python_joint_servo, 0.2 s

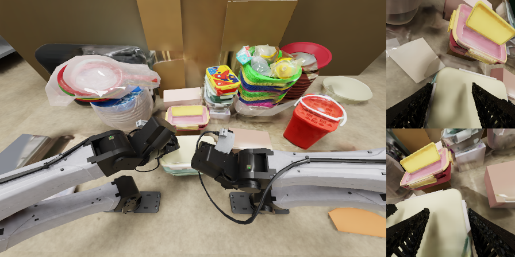R joints 77 54 27 -29 48 75, 173 -55 113, 81 18 -56, -5 -93 -36, 72. L joints -52 44 32 -44 -25 -65, 186 108 121, 65 -15 -74, 21 -91 36, 72. Camera -86 1 553, 62 1 -78, 1 -100 -1
right.servo_j([1.338, 0.943, 0.465, -0.511, 0.843, 1.303])
right.gripper.move(0.072)
left.servo_j([-0.909, 0.759, 0.567, -0.773, -0.440, -1.141])
left.gripper.move(0.072)

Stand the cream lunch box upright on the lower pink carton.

right.servo_j([1.342, 0.916, 0.520, -0.502, 0.809, 1.283])
left.servo_j([-0.917, 0.758, 0.615, -0.736, -0.375, -1.137])
